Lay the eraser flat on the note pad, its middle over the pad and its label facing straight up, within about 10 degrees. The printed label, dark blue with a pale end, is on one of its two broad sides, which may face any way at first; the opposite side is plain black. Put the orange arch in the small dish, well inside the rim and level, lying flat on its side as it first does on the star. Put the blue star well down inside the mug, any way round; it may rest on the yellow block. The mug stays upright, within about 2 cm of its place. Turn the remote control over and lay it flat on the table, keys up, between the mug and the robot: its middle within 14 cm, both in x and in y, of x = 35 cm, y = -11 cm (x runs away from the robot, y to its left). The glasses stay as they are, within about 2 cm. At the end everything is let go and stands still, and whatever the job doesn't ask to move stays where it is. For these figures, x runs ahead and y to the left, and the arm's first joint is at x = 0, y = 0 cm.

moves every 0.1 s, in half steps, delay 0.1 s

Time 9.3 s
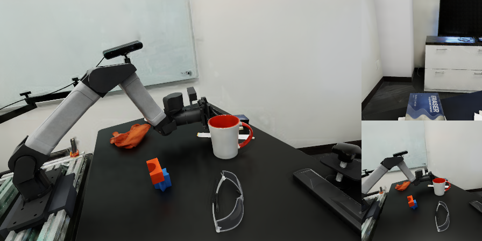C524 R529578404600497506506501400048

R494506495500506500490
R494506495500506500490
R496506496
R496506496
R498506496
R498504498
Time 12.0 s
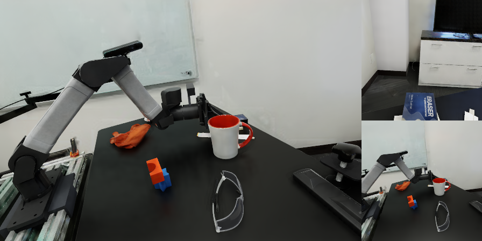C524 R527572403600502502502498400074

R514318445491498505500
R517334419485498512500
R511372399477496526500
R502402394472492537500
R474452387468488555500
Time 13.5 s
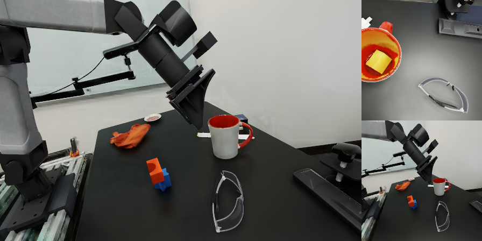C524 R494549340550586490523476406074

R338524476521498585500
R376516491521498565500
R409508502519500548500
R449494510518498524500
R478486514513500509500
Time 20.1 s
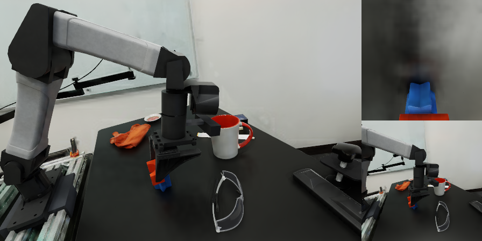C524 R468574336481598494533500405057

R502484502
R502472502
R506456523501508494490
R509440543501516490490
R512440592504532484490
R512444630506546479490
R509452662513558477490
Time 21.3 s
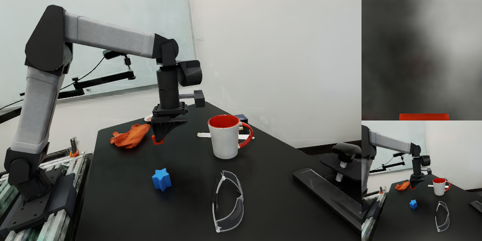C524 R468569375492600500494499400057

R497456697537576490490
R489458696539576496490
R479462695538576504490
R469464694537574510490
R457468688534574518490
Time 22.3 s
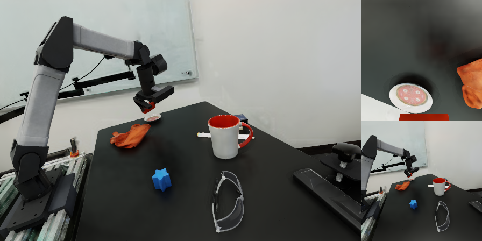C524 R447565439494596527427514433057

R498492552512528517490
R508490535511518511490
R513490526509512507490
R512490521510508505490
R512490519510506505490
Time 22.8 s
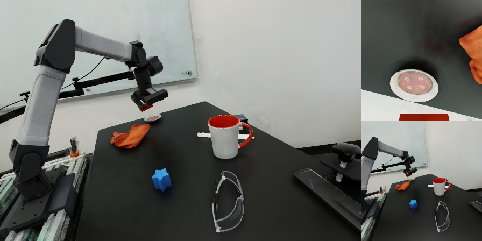C524 R444566445492595530418511444057

R510490519510504505490
R508494517508502503490
R507496509
R504500502
R504500498
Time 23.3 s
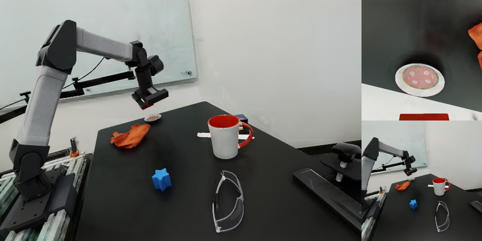C524 R445564448491594534417512445057

R504500498
R504500496
hold
hold
hold
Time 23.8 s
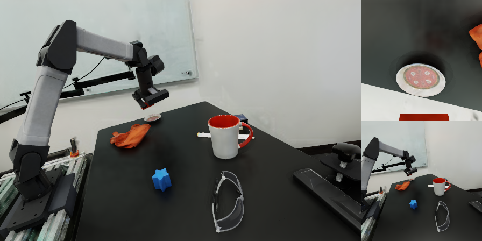C524 R445564447491593535417512446057

hold
R500506500496500500490
R502514502494498501490
R503534506486498500490
R502554504475496503490
R496570498467494504490
R493576489463494504490
R484568480468494503490
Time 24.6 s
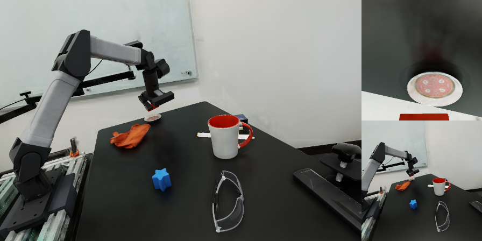C524 R450571452490595531416509446057

R476556477472492501490
R474540477478494500490
R480530484484494498490
R481524486488494499490
R481524486488494499490
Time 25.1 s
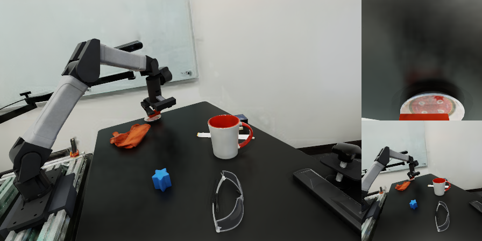C524 R450578452488597523417503445057

R481524486488494499490
R481522486488494499490
R481522486488494499490
R481522486488494499490
R483520486490494501490
R485516486492496501490
R490512485492498503490
R493508487494500503490
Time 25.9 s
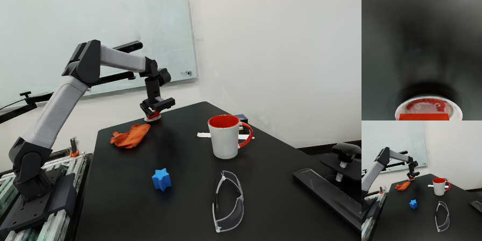C524 R448581451489597519418502443057

R497502494
hold
hold
hold
R500498500500500500518
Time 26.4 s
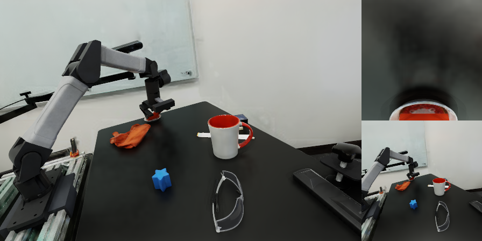C524 R448581450488598517418500442057

R500498500500500500518
R500498500500500500518
R502496502
R504488502
R504478502
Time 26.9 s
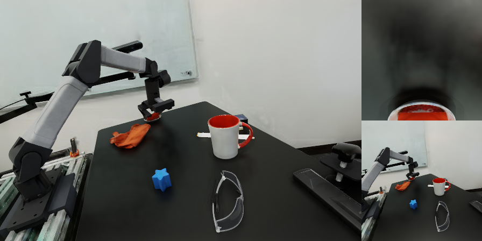C524 R447582449488598516418499442074

R504454498508500499500
R504432496512500497500
R512412479517502492500
R514392461521502488500
R540398430512508479500
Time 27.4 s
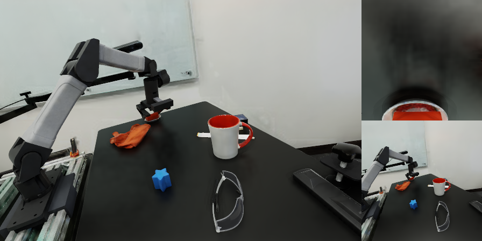C524 R445579446486598514419497442074

R568416413505512468500
R589448387488516460500
R595476364473518457500
R593484347463518454500
R588482337457516453500
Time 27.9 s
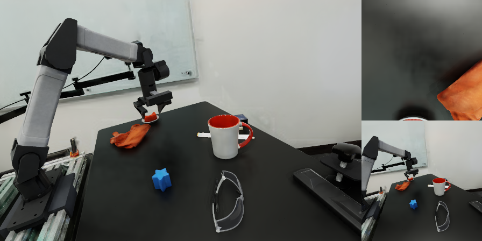C524 R454572424499600505414501448074

R579470330453516455500
R573462325451514454500
R558456317448514458500
R545452310446514462500
R533446308443512466500
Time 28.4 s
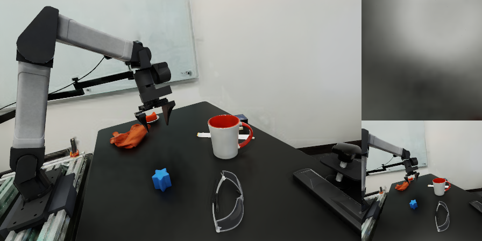C524 R464572391518594471411503455074

R523442309441512467500
R511438324443510472500
R504438337444508476500
R501444377458506479500
R502452412470504483500
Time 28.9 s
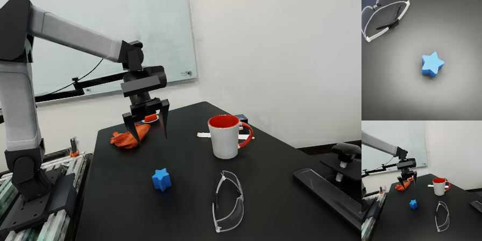C524 R466566358525575439408499461074

R503462450481502486500
R505468472491500489500
R504474482497502490500
R502478486499502492500
R501478488501502492500
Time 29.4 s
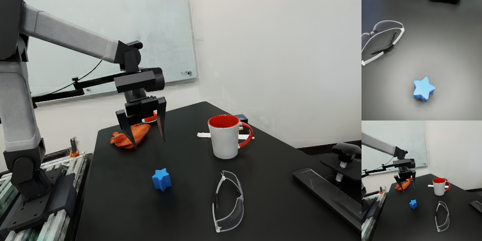C524 R466564351528567431408498461074

R501478488503502492500
R501482490503502492500
R501488492
hold
hold
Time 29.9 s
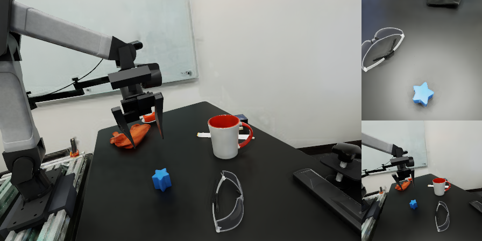C524 R466561350530566431408501461074

R502504502
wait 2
R504506498500500500492
R505512494500500500492
R510528483
R519542476
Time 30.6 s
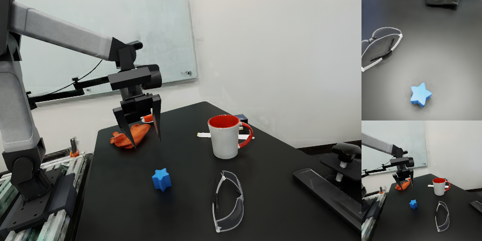C524 R465562348528566431408499461066

R528554469502496496500
R536560466503494492500
R539556470503494490500
R545546477503494488500
R548534485503494488500
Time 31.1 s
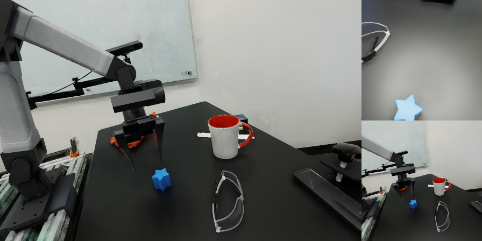C524 R465573339526567430408496462066

R544532487503494490500
R538530486503496492500
R530532487
R525530493
R520526498
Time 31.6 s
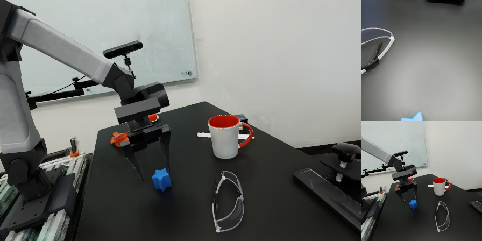C524 R469576335530566431408500461066

R516522504
R511520505
R508520505
R506520505
R506520505
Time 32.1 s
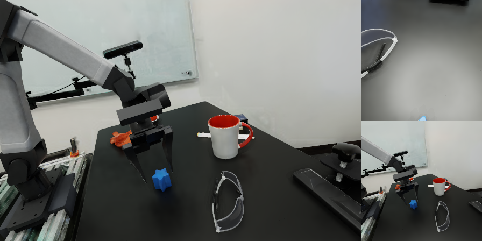C524 R471577334531566431408502460066

R504516504
R504510502
R504504502
R502502502
hold
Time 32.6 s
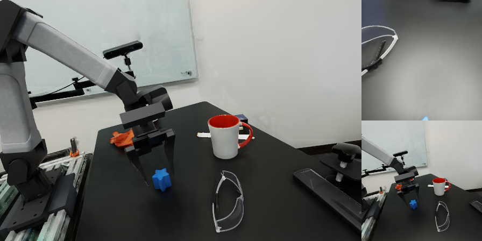C524 R472579334531566431408501460066

hold
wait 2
R498502502500500502460
R498502502500500502460
R500500502500500500460
R498500502500500500463
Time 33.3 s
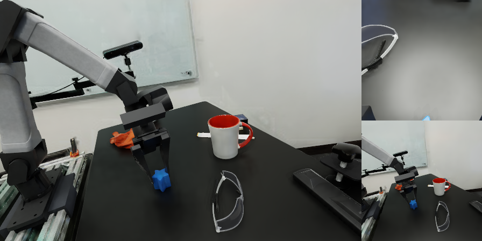C524 R472579335531566432408501460038

R498500502500500502463
R498500502500500502463
R498494500
R498490502
R502468504
R506446505502498502490
R528416519508488501490
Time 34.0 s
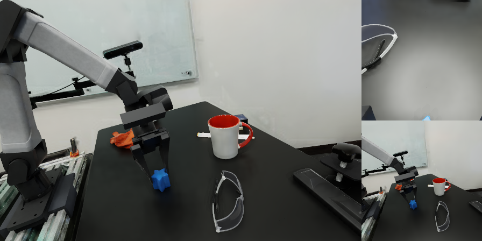C524 R471579335530566432409500460038

R551390532512480499490
R581374553518464502490
R600368565522450504490
R608378576521432512490
R606400580518420520490
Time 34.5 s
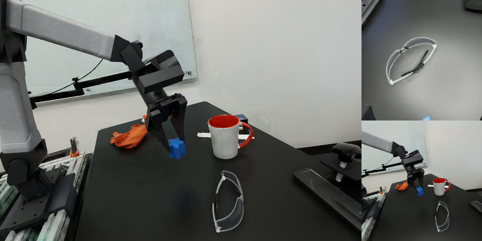C524 R487559344543572445417507445038

R600430579509408525490
R592442578503398526490
R577462569500400522490
R570476562496404518490
R540496541494424515490
